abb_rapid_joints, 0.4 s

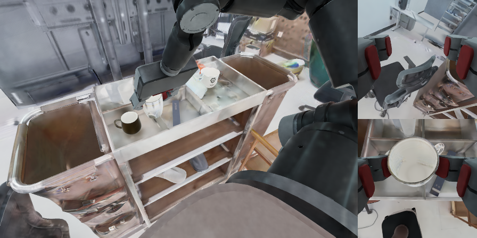R joints 38 68 -4 -91 88 96 80, 470 -334 557, 58 -17 -80, -29 -96 -1, 62. L joints 0 -45 -51 -122 56 -62 158, 342 496 709, 94 0 -35, 12 -94 33, 106. Torso joints 184. Base. Head -45 45. Camera 56 -56 952, 50 -50 -71, -71 -71 1
T_ROB_R: MoveAbsJ [38.4,67.8,-3.9,-90.5,88.5,95.8,80.1], vmax, fine, tool0;
T_ROB_R: g_MoveTo 61.8;
T_ROB_L: MoveAbsJ [-0.2,-45.0,-51.3,-122.0,56.3,-62.1,157.8], vmax, fine, tool0;
T_ROB_L: g_MoveTo 106.0;
Set_torso [184.0];
Set_base [0.0,0.0,0.0];
Set_head [-45.1,45.0];

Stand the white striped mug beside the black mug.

T_ROB_R: MoveAbsJ [33.0,74.1,-3.6,-87.9,86.1,91.3,80.1], vmax, fine, tool0;
T_ROB_R: g_MoveTo 10.5;
Set_base [0.0,0.0,0.1];
